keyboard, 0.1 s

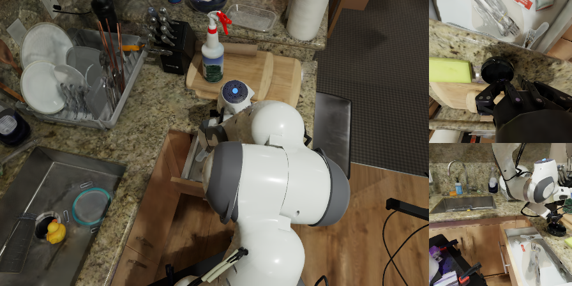R 40 879 622, -3 92 40, -100 -1 -4, 32. Camera 1073, -1 87 50, 100 1 0

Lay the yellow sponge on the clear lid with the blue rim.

> d8 r8 k1 e4 j1 z6
